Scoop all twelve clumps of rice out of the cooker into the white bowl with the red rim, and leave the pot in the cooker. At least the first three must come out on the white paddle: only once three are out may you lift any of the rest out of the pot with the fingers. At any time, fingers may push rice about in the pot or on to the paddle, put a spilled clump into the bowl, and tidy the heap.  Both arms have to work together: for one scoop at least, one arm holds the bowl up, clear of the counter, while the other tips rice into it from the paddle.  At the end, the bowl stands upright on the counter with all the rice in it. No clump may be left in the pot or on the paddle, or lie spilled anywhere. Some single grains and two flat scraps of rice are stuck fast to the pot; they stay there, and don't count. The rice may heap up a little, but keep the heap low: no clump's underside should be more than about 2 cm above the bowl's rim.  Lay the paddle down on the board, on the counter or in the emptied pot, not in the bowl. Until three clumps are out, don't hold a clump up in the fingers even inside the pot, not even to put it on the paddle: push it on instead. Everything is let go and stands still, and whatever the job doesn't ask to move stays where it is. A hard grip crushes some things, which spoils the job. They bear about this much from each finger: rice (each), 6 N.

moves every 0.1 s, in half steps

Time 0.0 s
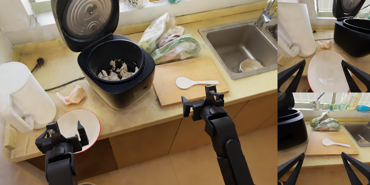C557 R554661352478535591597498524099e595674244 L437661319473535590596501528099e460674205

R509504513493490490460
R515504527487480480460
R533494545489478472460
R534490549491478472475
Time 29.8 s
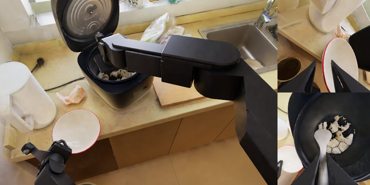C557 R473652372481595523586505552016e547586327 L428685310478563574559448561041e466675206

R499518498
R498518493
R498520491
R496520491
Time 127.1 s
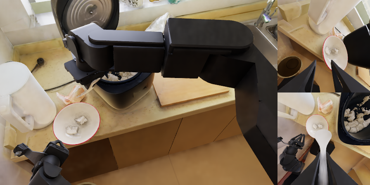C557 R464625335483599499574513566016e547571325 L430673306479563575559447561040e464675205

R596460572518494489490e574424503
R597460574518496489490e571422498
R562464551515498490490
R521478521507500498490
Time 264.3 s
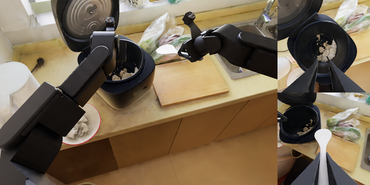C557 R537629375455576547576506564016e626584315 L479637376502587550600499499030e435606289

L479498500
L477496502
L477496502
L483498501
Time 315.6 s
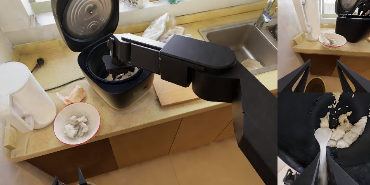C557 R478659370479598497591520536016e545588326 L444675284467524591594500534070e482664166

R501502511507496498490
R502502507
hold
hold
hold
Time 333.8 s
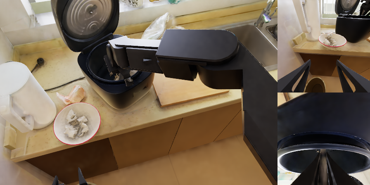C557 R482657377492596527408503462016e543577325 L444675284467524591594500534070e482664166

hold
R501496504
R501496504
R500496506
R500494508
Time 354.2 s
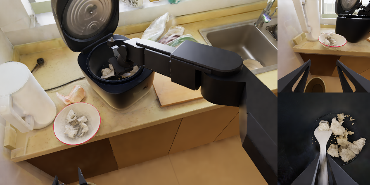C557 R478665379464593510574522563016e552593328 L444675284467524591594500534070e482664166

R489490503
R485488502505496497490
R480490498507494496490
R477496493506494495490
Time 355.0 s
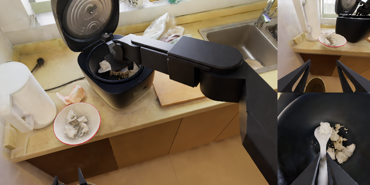C557 R476660382465591521571511569016e550590327 L444675284467524591594500534070e482664166

R494500484511486499490
R501498490506490502490
R500494492503494503490
R498492491503494503490
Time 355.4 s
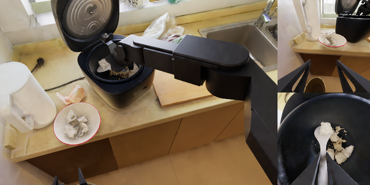C557 R476659382463590524567508574016e554588328 L444675284467524591594500534070e482664166

R496498491
R496498491503496503490
R497498489505498506490
R500498485506496508490
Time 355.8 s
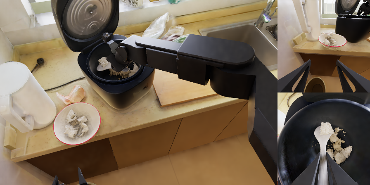C557 R476657382459587527566508575016e557588329 L444675284467524591594500534070e482664166

R500494485505496510490
R499496483505496510490
R497498482506496508490
R495504482
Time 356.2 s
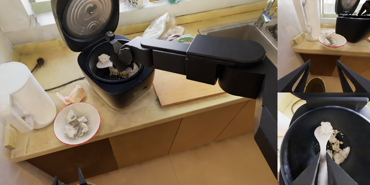C557 R477655381454583532565508575016e563588330 L444675284467524591594500534070e482664166

R492508483e506518500
R493508488e502518499
R492514485
R499526483
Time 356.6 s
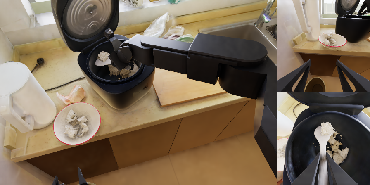C557 R477652382453582533565507576016e564588330 L444675284467524591594500534070e482664166

R499526483
R498522487
R498512493
hold
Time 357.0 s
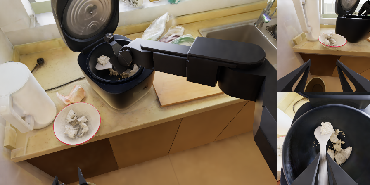C557 R477655380453583531565508576016e564590330 L444675284467524591594500534070e482664166

hold
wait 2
R500494500498500506490
R502488501497500512490
R510482501501500517490
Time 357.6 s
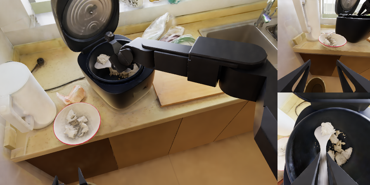C557 R476653380449580531564511576016e566590330 L444675284467524591594500534070e482664166

R513480498507500519490
R514476489514500523490
R513476483517498528490
R517482478517496528490
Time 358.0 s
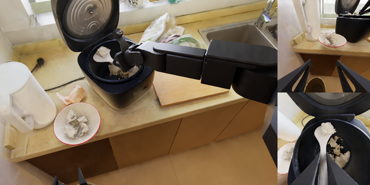C557 R478648380438568539562514577016e575592331 L444675284467524591594500534070e482664166

R520482483519498528490
R516484482516498523490
R516486482511498518490
R510488474522496504490e529516494
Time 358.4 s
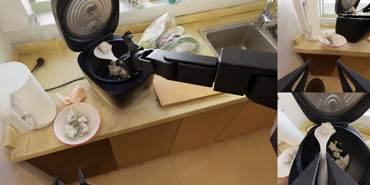C557 R482644379428549548560511579016e585596329 L444675284467524591594500534070e482664166

R506490464532496491490e518506497
R497492439514490494490
R493494423501482496490
R500496421499484498490
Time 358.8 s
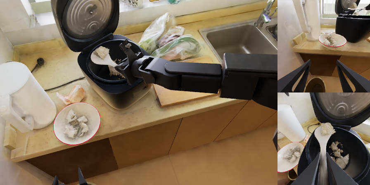C557 R481642368426547548555501583016e588597329 L444675284467524591594500534070e482664166

R504498420501488498490
R498498408502486501490
R492498400500484500490e516522494
R495512401498486499490e512532493
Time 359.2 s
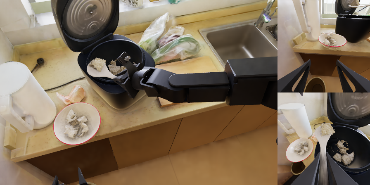C557 R480641353423547544549499587016e591599328 L444675284467524591594500534070e482664166

R497520401495488503490
R498532412498488499490
R499544418499490498490
R500568429495492494490
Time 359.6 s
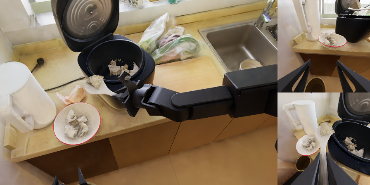C557 R480646339421546540545500589016e591605327 L444675284467524591594500534070e482664166

R493574431495492496490
R489574438497494497490e481558486
R487574436495492496490e479560486
R490578441490494493490
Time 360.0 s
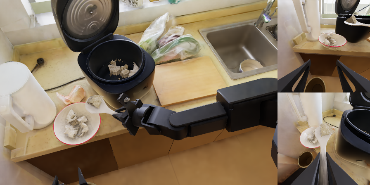C557 R480660328421549536542501591016e589615325 L444675284467524591594500534070e482664166

R491576454491494489490
R489564472476494481490
R493560488463494470490
R488516505466500467490
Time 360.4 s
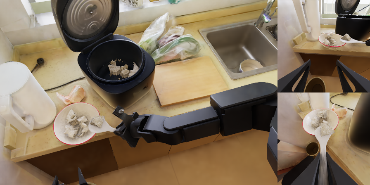C557 R480675320430569520540514591016e584617324 L444675284467524591594500534070e482664166

R479474517471504464490e453460518
R465446515470506466490e438454520
R463450512467512470490
R457452512469514472490
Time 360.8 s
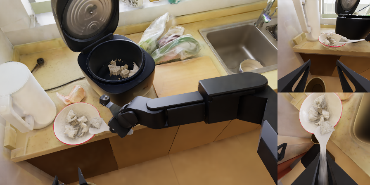C557 R477669320452588501550526583016e574611327 L444675284467524591594500534070e482664166

R456454516466518474490
R455462518464524479490
R456466523465530484490
R458472521465534486490
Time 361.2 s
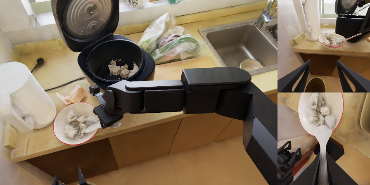C557 R471664321466592482568537564016e562606327 L444675284467524591594500534070e482664166

R459472519467536486490
R467432520484522489490
R477394522503504490490e465428506
R485360525516492494490e476396510
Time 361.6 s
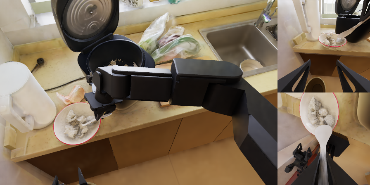C557 R467651324473593476578536551016e554598327 L444675284467524591594500534070e482664166

R481358515521488498490
R500372521523484494490
R512382531526478491490
R538412563531478486490
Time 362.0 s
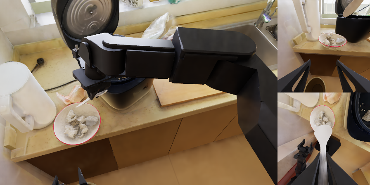C557 R467629328478596484573527562016e553580328 L444675284467524591594500534070e482664166

R559434592537480486490e534386491
R580456613534484485490e550400492
R587456623535488485490
R552472580521496492490
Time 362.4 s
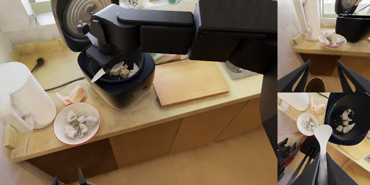C557 R480618347487599506562503579016e560562327 L444675284467524591594500534070e482664166

R525490530506504495490
R504498507
R499496502
R499496502
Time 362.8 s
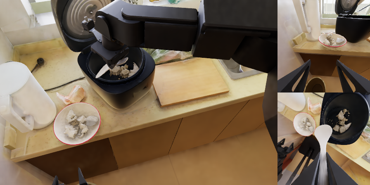C557 R481618349488599507562502578016e562561327 L444675284467524591594500534070e482664166

R499496502
R499494502
R498494501
R498496499
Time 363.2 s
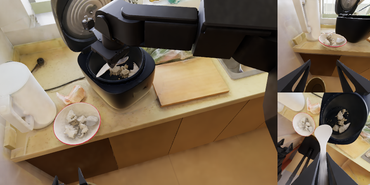C557 R481618350488599508563501578016e562560326 L444675284467524591594500534070e482664166

hold
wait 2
R501516517500520506490
R502534536501542511490
R502550538499550512490
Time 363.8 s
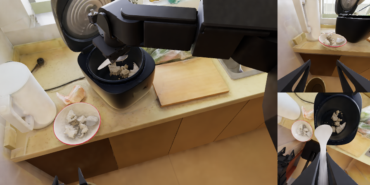C557 R482619356486598515577501564016e561562327 L444675284467524591594500534070e482664166

R499566533494550513490
R491572524494548515490e479560508
R486572525496550515490e475566507
R482578520496548513490
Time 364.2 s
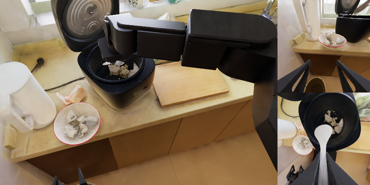C557 R481628362483596521593509535016e558570328 L444675284467524591594500534070e482664166

R474588511494548515490
R471594508494550515490
R469594506494550515490
R482574505485530508490
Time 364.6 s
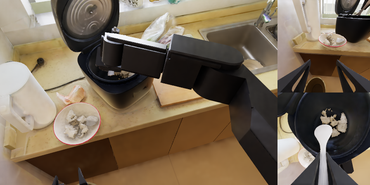C557 R475645365481595526598519499016e549588327 L444675284467524591594500534070e482664166

R494554505477508502490
R512534524480504498490
R513528529482506497490
R507516519492504498490
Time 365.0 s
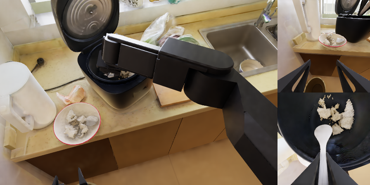C557 R475652368482597513598519495016e545590326 L444675284467524591594500534070e482664166

R504506507
hold
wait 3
R503506503496500501490
R505512506493500502490
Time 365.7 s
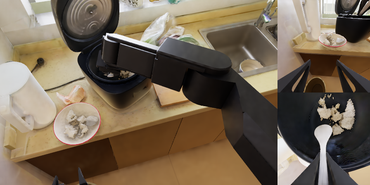C557 R474652368482597513598519495016e544590325 L444675284467524591594500534070e482664166

R508512509
R510514509493504502490
R508518507491502504490
R510518509491502502490
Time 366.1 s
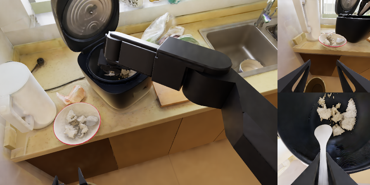C557 R475653370479597509598521495016e544590325 L444675284467524591594500534070e482664166

R510520507491502502490
R508522507493502502490
R507520504493502502490
R506524502492502500490
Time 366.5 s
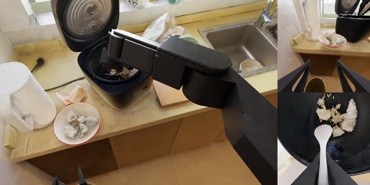C557 R476654372477597506597523494016e543590325 L444675284467524591594500534070e482664166

R506528502490502499490
R502528499492502498490
R501524496
R500520492
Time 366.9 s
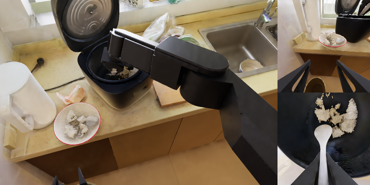C557 R476655373478597504597523493016e542590325 L444675284467524591594500534070e482664166

R500520492
R499518489
R501520490
R498516491
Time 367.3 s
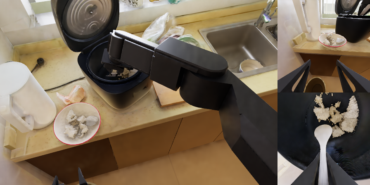C557 R476657372478598503597522493016e542591324 L444675284467524591594500534070e482664166

R499508496
hold
hold
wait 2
R501504504
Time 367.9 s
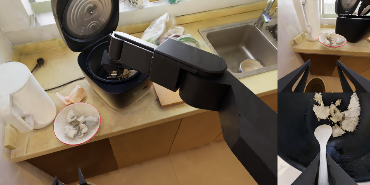C557 R476658372478598502597522493016e541592324 L444675284467524591594500534070e482664166

R502514507
R502518507498500499490
R502520509496500499490
R502516513496500499490
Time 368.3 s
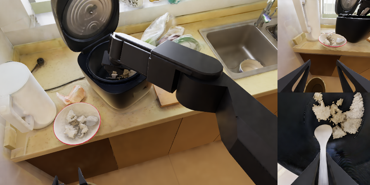C557 R476660373477597500597523494016e538592323 L444675284467524591594500534070e482664166

R505514518497500497490
R508514517
R511514518
R515512519502500499490
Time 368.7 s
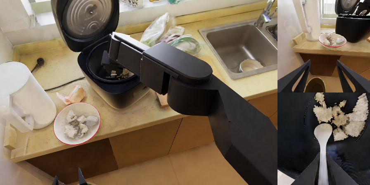C557 R475662375477597498597523495016e532592320 L444675284467524591594500534070e482664166

R516510517
R513516512507500498490
R509518511513498499490
R500500500500500500490
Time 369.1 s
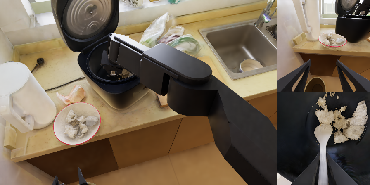C557 R474663376477597503597523497015e532592320 L444675284467524591594500534070e482664166

R500500500500500500490
R498498508506504500490
R497496503
R503498505
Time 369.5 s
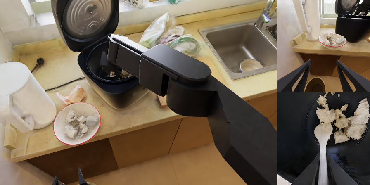C557 R473663375478597503597522497015e532593320 L444675284467524591594500534070e482664166

R507498506
R508498509
R508498509
R511500512505498504490
R515504513509494505490
